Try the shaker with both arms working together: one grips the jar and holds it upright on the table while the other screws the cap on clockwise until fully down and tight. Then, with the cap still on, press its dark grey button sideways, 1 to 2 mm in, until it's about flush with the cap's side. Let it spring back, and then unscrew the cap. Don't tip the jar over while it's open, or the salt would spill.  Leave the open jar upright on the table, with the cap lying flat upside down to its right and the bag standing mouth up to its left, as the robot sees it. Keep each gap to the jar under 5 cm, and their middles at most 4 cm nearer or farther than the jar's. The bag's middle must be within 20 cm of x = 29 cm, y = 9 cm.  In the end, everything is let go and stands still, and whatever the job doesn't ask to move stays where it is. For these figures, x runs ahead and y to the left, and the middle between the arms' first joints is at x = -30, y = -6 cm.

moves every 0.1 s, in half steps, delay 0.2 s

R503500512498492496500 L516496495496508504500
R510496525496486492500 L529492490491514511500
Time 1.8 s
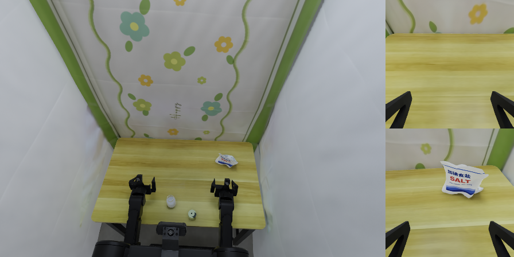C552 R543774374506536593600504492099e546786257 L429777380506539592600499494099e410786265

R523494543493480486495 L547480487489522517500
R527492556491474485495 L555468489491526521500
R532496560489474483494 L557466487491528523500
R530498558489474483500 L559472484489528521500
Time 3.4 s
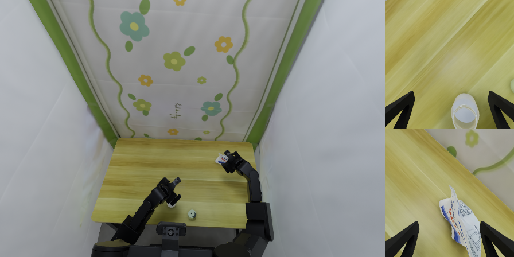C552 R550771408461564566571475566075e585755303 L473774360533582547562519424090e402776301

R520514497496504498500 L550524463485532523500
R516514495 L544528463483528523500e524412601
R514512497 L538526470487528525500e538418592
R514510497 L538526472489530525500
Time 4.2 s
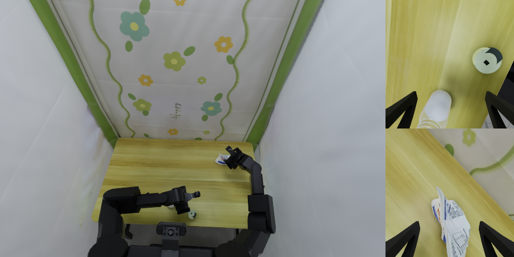C552 R554771412461567564569475568074e587750308 L488783344517597515518512402084e401743341

L529522480493516514500
L519516487494508508500e538468524
L514510493496506506500e534456528
L510506503500510508500
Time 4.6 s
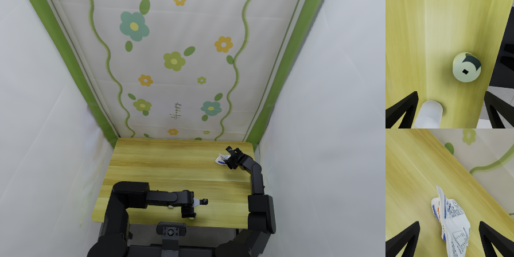C552 R554771412461567563569475568074e587750308 L494788338508600505503505400083e411737348

L518510493496508506500
L515512487496506506500e537468518
L513510489496506506500e537456522
L510504501502510508500
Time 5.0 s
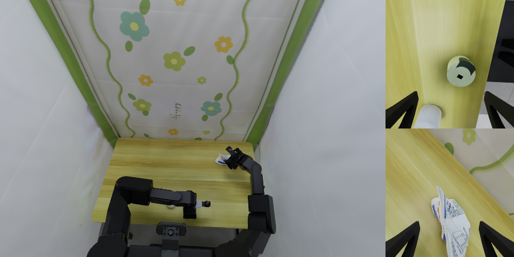C552 R554771412461567563569475568074e587750308 L496789336505600502497502400083e417732351

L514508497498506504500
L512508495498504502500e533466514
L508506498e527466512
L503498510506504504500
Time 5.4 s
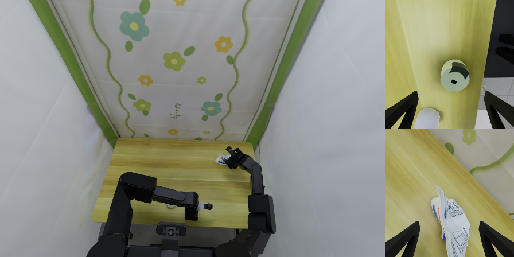C552 R554771412461567563569475568074e587750308 L498790334502600499492499400083e422726354

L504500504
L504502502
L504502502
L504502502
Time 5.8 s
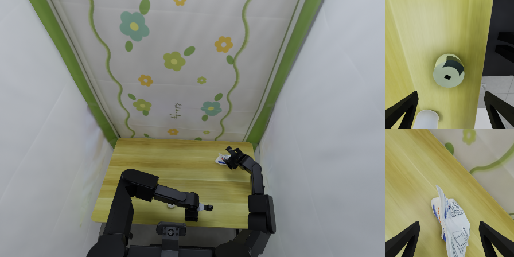C552 R554771412461567563569475568074e587750308 L497791334500600499491499400083e424722355

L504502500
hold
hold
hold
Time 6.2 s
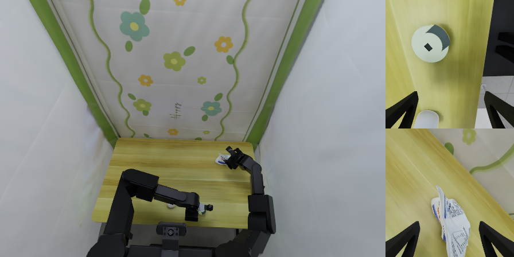C552 R554771412461567563569475568074e587750308 L498791334500600499491499400083e425722355

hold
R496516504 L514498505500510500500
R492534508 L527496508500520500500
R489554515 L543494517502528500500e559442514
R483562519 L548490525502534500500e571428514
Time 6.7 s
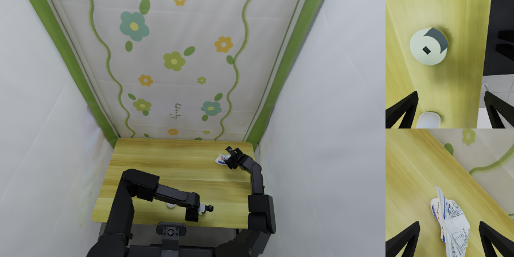C552 R555772413462567564569474568074e587750308 L499791334500600499485499401083e427721356

R477542515498498504460 L544490535506536504500
R475514510498498504460 L546498527500532504500
R480496507500498502460 L531522520500520502500
R480492507502498502461 L519534519502508502500
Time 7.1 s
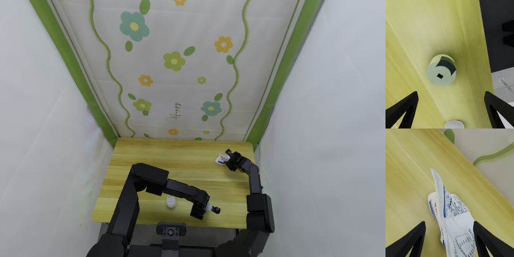C552 R555782414462568563569475568049e585750309 L510790337501600499459500409083e438712357

R480492507502498502472 L501538512
R480492507502498502475 L498536504
R480492507502498502476 L500532492
R482494505502498502476 L498530492
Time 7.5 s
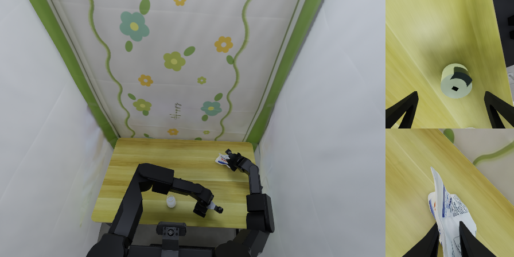C552 R555782414463568563570475567024e585750309 L513794341500600501453501412083e444712356

R490494503 L498524496
R498496502 L498522494
L498522494
L498522492
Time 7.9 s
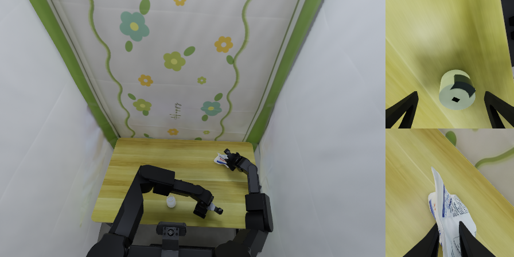C552 R553782415462568563569476568024e584751310 L514798340500600500453500412083e445715356

R498496500 L498520492
L498514492e494522496
L498510494e494518496
L498508492496500500460
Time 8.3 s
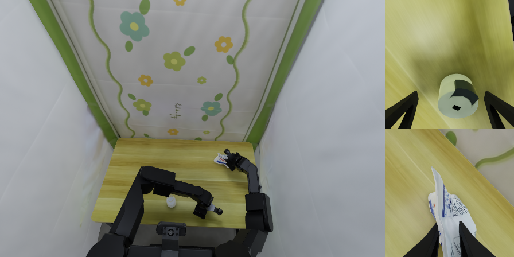C552 R553782415462568563569476568023e584751310 L513801340500600501453501412083e446716355

L496502500498500500460
L498502500500498500460
L498500500500498498460
L498500498498500498460
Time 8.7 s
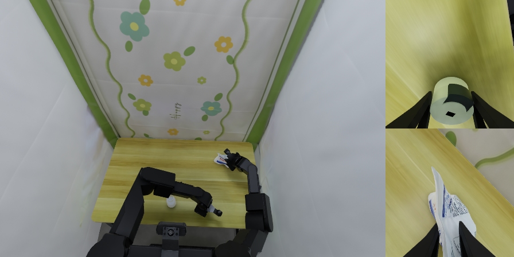C552 R553782415462568563569476568023e584751310 L513802339499600500452500412046e446718355

L498502496498500500460
L498502498500500500460
L498502496
hold
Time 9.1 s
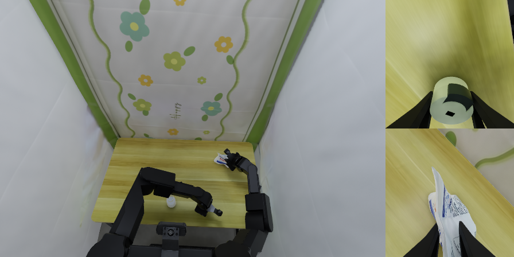C552 R553782415462568563569476568023e584751310 L513802340499600500452500412045e445718355

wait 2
L498474500500490500490
L498446500500480500490
L500424498498478498490
L502416502500478498490
L502416508502478498490
L492420508502476498490e483434513
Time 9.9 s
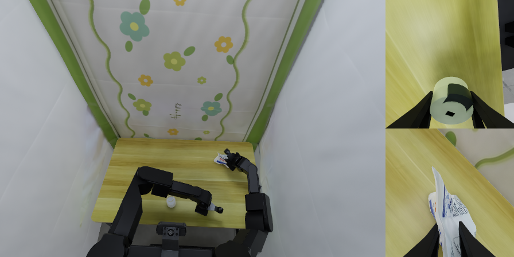C552 R553782415462568563569476568023e584751310 L512794339498600499466499406045e442716356

L483420511500472498490e479422513
L481436519506482500490
R498472500 L467448518502480500490
R492446498 L455448521500470500490e458440507
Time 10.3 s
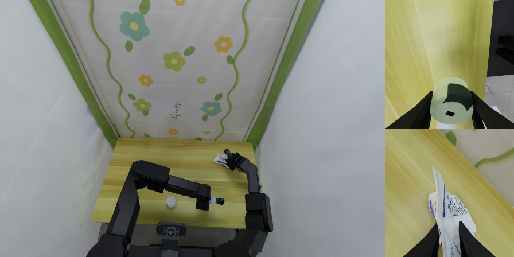C552 R553782415462568563569476568023e584751310 L511779341500600500485500401045e438706358

R463446492 L450452527500470498490e454430505
R435450488508500504490 L450458539508478502490
R413464479508498504490 L447478525500478502490
R433482482506496504490 L465488510498488502490
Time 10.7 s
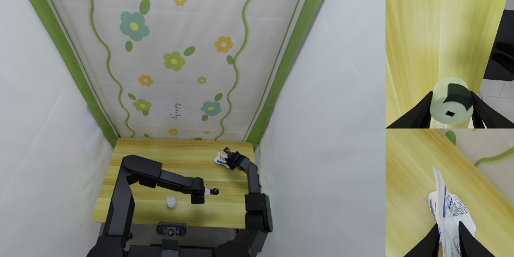C552 R551777413465570562571477567023e583752310 L503770346501600500506500400045e430697359

R441482484506496504490 L461490516498486502490e474458498
R443478483 L453490523500480500490e468454496
R418476477508498504490 L435484544506478504490
R431478484508496504490 L450490531502484502490
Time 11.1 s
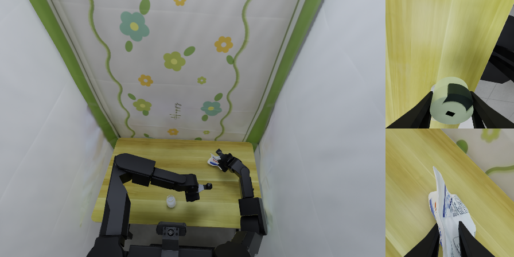C552 R540777410465570562571477566023e579758308 L496769348501600498518498402045e423693359

R437486480506496502490 L455494523500484502490
R443488479 L451490525500480500490
R416482475506496500490 L438488534500476500490e447470487
R431482480506496502490 L452488529500482500490e463468488
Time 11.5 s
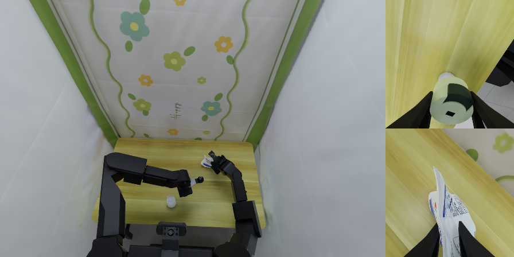C552 R529776406465569563572477565022e573763306 L486769355500600500531499405045e414690358

R433486478506496502490 L458486529504484502490
R437492478 L452490529502480500490
R416488473 L436490534500476502490
R429484478504494502490 L452490529500482502490
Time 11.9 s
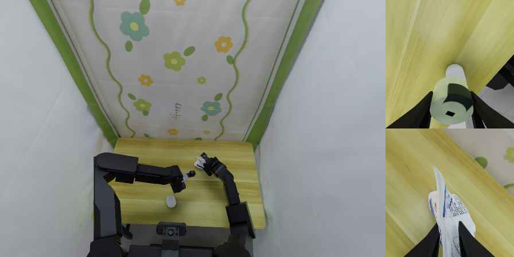C552 R518775403466569564573476564022e567767306 L476768360501600500544499410045e406687356

R437484478504496502490 L458488529500482500490
R439488478 L450488533500478500490
R418486473506498502490 L435488544502472500490
R430486476506496502490 L452488539502480500490
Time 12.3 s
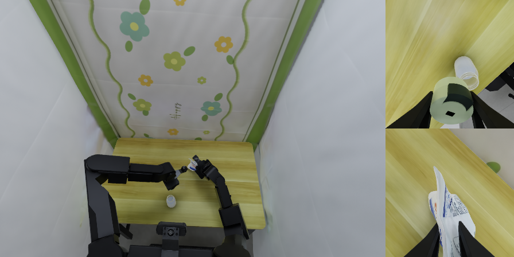C552 R506776399466569563573477564022e559771305 L466768364501600499554499416045e397687353

R434488476504496502490 L458488535502482500490
R439490478 L452486537502478500490
R416486471504498504490 L435486546502472500490
R430482476506496504490 L452486539502478500490
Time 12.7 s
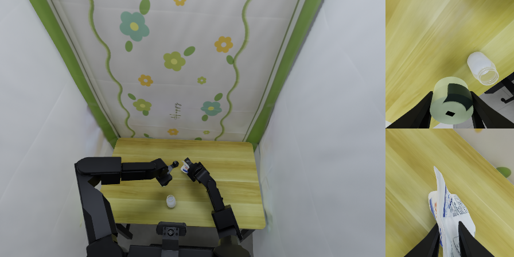C552 R495776395467570564573476564022e551774304 L457768369500600499565499424045e389686350

R436488474504496502490 L456486537502480500490
R439490478 L452486537502478500490
R416486471504496504490 L435484546502472500490
R430484474504494504490 L448484539502478500490
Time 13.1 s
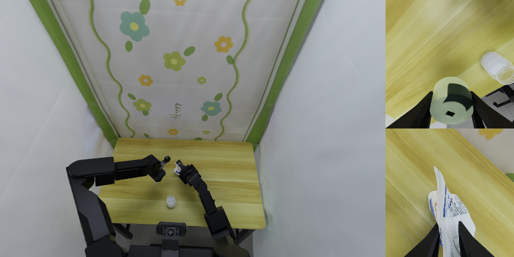C552 R484776391468569565574476563022e543776304 L447767374500600499575499434045e383686346

R440488476 L454486537502478500490
R441494478504502500490e476498505 L450486537502476500490
R420492471e471498510 L439484544502474500490
R432496474504494500490 L450484537502478500490
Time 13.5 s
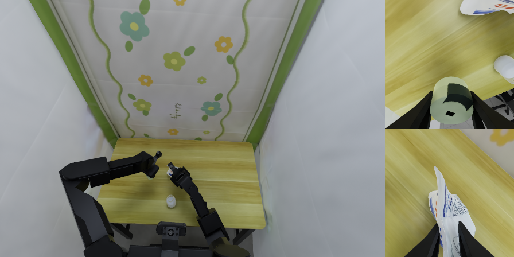C552 R472776388468569565575476562022e535778303 L437767380500600499584499445045e378686343

R465506488 L464484532502482500490
R488518495 L472484528502486498490
R492524494e518496507 L468482530504486500490
R492522494e521494511 L470484526502486500490e496480494
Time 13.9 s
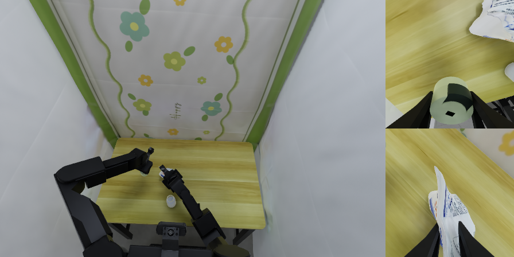C552 R462775384466567566574476562022e531778304 L428767385499600498590500456045e375685341

R496520494502494496490 L479484521502490498490
R510510507 L479484523504492500490
R510510507 L481490517502492500490
R506508504 L481490517502490500490
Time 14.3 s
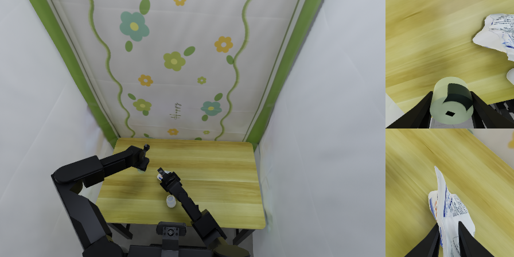C552 R459779382465568565574477564022e532778304 L424765388500600499593499462045e374684339

R506510502e521490515 L483490515500492500490
R504512502e523490517 L483490515500492500490
R508508504504498494540 L487490513502494500490
R509498509504500496540 L492490508
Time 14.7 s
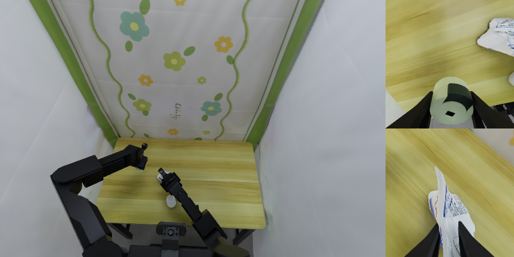C552 R459781382465568565574478563022e533777304 L422765390500600500594500465045e373684339

R508498508502500498538 L496490506
R508500504502500498518 L496490506
R508502502 L496490506
R508504502 L496492506
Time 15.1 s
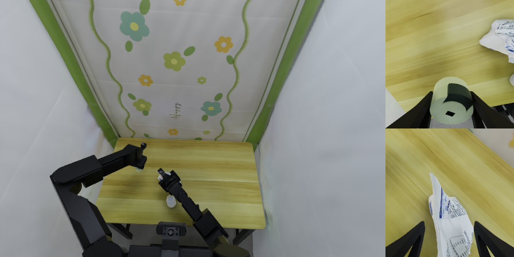C552 R459780383465567565574477563063e534777305 L421765390500600500594500466045e373684339

R508504502 L496494504
R506502504
hold
hold
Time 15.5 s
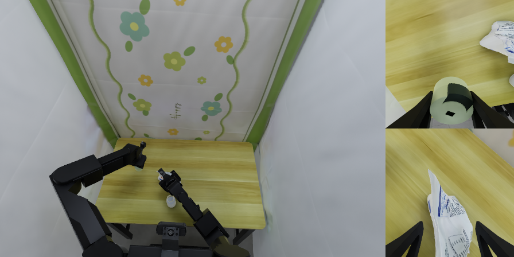C552 R460781383465567566574476563065e535777306 L420764391500600500594500467045e373683339

hold
hold
R507478486
R514456473
R530434462504496508507
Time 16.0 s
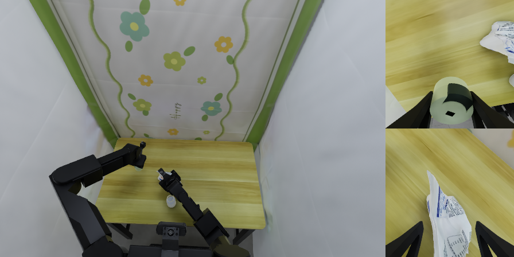C552 R461781383466568565574476563065e536776306 L420764391500600500594500467045e373683339

R541428455507492514507
R568456470509492519507
R575492477510490525500
R569516486505494518500e583502451
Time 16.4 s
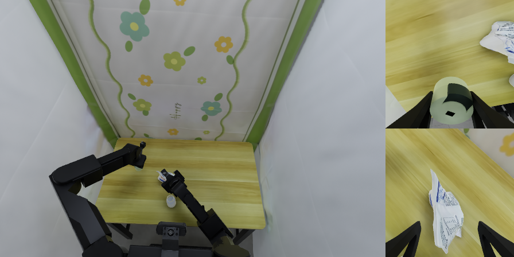C552 R466770377460564565572477566072e542776304 L420764391500600500594500467045e373683339

R567520482503492518500e583496447
R563512478508486526500
R561520482505494516500
R548532473503494514507
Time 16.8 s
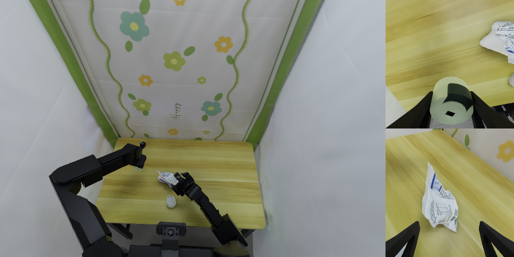C552 R477770373443552564568485572074e559776295 L420764391500600500594500467045e373683339

R528522458508484528507
R529544442506484528508
R526554440503488524505
R500552438501488524506
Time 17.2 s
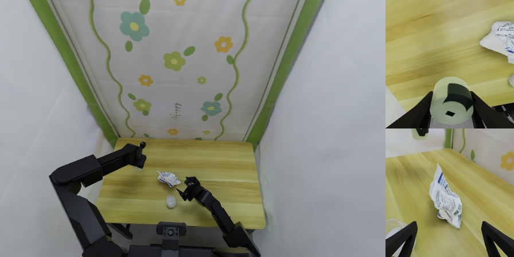C552 R484773367429535561561490578082e570775284 L420764391500600500594500467045e373683339

R495548444501490522500
R495546452501492514500
R502536474498496504500
R499532476496496504500
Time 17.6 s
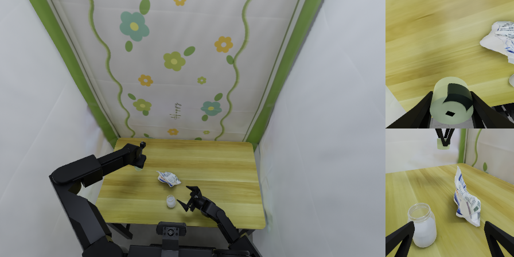C552 R483778355418518554554496584088e575774273 L420764391500600500595500467045e373683339

R494526472500494508500
R494534468498494506500
R496536472496496504500
R499528478
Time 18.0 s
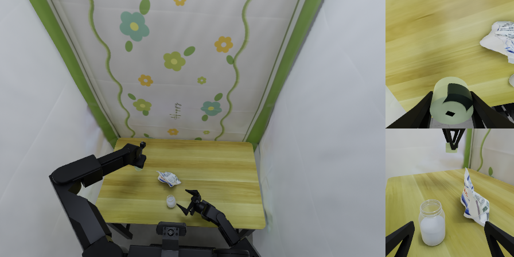C552 R482780351415511551551497586088e576774270 L420764391500600500595500467045e373683339

R499526480496498502500
R497524478498498504500
R497526482496498502500
R497526478496498502500
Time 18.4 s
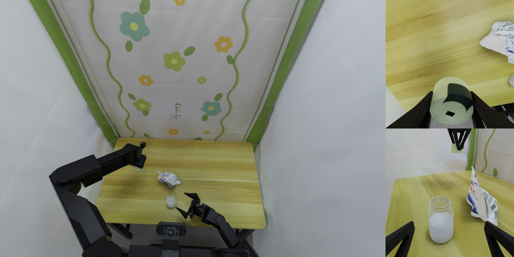C552 R481782347413507549549498587088e576775268 L420764391500600500595500467045e373683339

R499520484
R499520488
R502518492
R502516494
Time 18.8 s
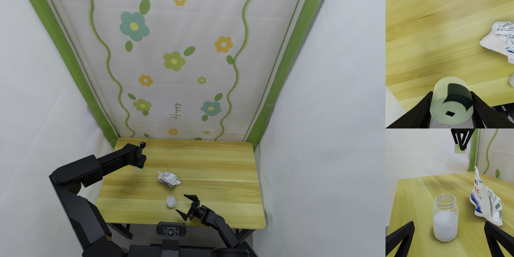C552 R481783345412505548548498588088e576775267 L420764391500600500595500467045e373683339

R502516494
R500516494
R500512494
R500506496
hold
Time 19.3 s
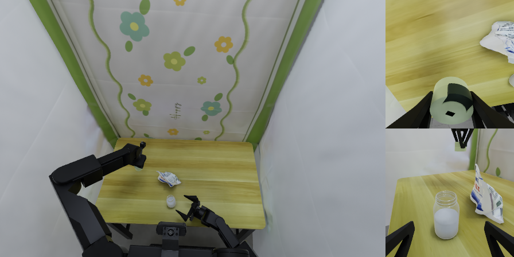C552 R481785345413506548548499588088e576775266 L420764391500600500595500467045e373683339

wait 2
R484520505
R469540512
R451542521
R443522525
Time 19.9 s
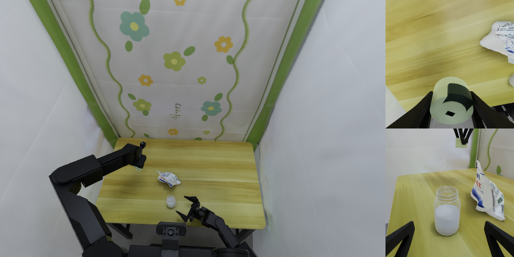C552 R480789344413508548548498588088e575775267 L420764391500600500595500467045e373683339

R452504531
R470498528
R471496522
R471492520
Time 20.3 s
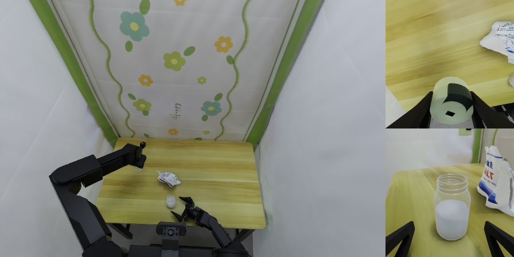C552 R473795347412508548548500588088e568779270 L420764391500600500595500467045e373683339

R469486522
R473486520
R477486519
R477486517
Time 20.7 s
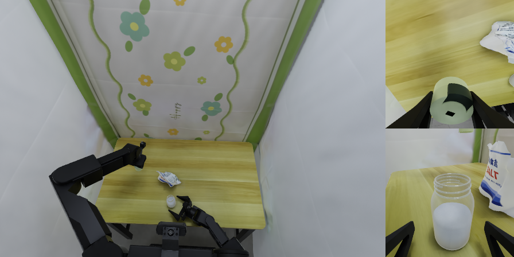C552 R469797349413508548548500588088e565780272 L420764391500600500595500467045e373683339

R475486520
R477486517
R483486513
R487484511
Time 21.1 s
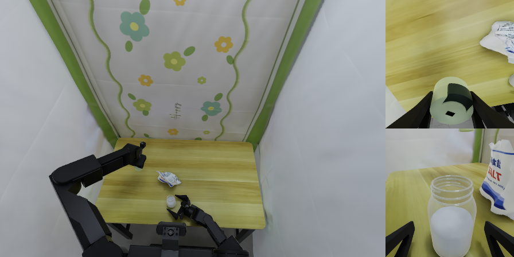C552 R467797350413508548548500588088e563780274 L420764391500600500595500467045e373683339

R489484511502498504460
R489484511502498504460
R489484513502500504460
R489484511502500504460
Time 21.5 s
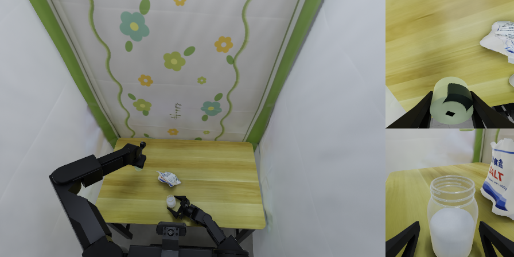C552 R466797351412509547548500588064e562781274 L420764391500600500595500467045e373683339

R491484509502500504460
R494484506502500502460
R496488504502500502460
R498492502
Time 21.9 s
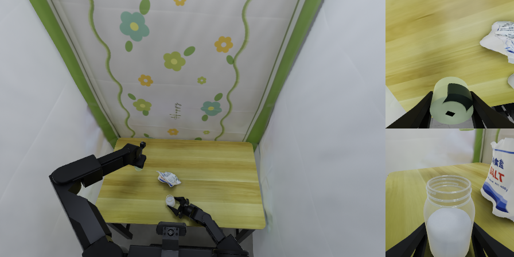C552 R465797351412509547548500588052e561781275 L420764391500600500595500467045e373683339

R498494502
R498494502
R500496502
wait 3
R500498500500500500514
R500498500500500500511
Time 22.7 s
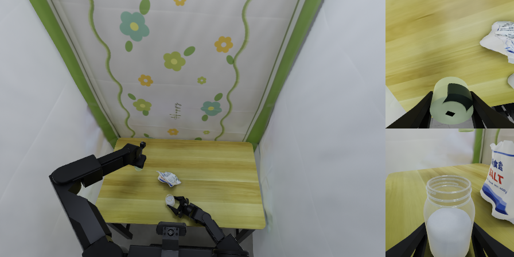C552 R465797352412508547548500588052e561781276 L420764391500600500595500467045e373683339

R500498500502500500510
hold
R502504496
R502504496
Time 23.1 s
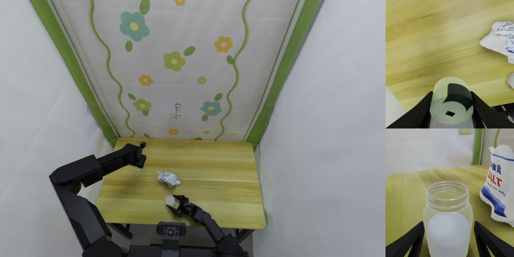C552 R465796352412507548548500588062e561781276 L420764391500600500595500467045e373683339

R494498502
R486494505
R486492505
R492492504
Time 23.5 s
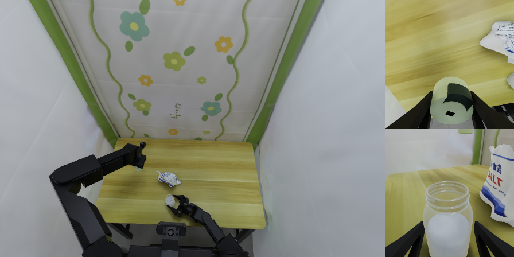C552 R465796352412508548548500588062e561781276 L420764391500600500595500467045e373683339

hold
hold
R500500500500500500460
R500500500500500500460
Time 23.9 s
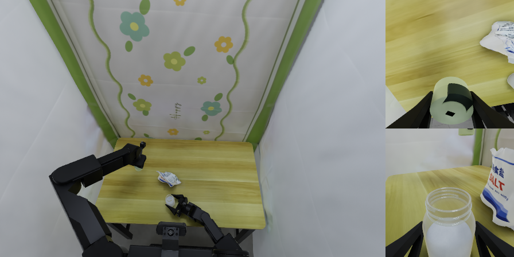C552 R463795353412507548548500588062e560781276 L420764391500600500595500467045e373683339

R500500500500500500460
R500500500500500500460
R500500500500500500460
hold
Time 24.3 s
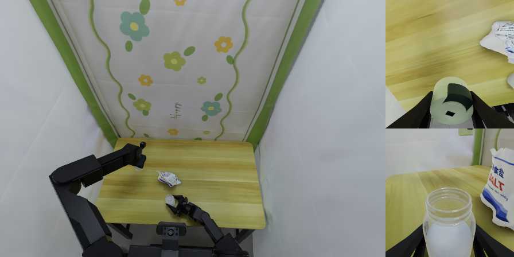C552 R463795353412507548548500588052e560781276 L420764391500600500595500467045e373683339

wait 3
R508478506500502500490 L522492499500506500490
R519456509500506500490 L544484497500512500490
R545458519502508502490 L554484497500522500490
R570468530504508504490 L558492496500530500490
R586496535500510498490 L548498493500530500490
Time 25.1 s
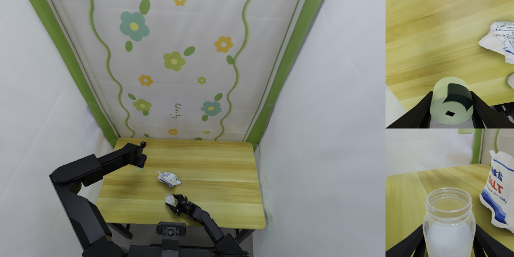C552 R464791354413509549549501587052e560781276 L422763391500600500594500465045e374683339

R583500549500510496490 L544500495500528500490
R572496558502510498490 L548500495500530502490
R570498564502510498490 L552500497502530502490
R564504570500510498490 L556500497500528502490
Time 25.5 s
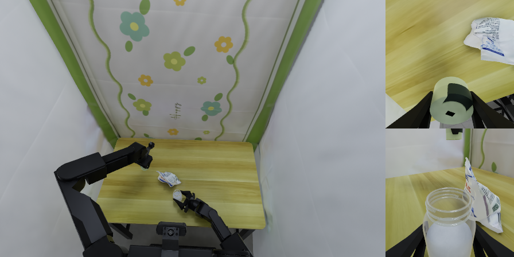C552 R475789359415508552553501585052e567778277 L431762390502600499585498448045e377682342

R557508577500512498490 L556502497500528502490e543488523
R551508581500512498490 L558502500502528502490
R545508579498512498490 L558500500502528502490
R539508582498512498490 L558502498502528500490
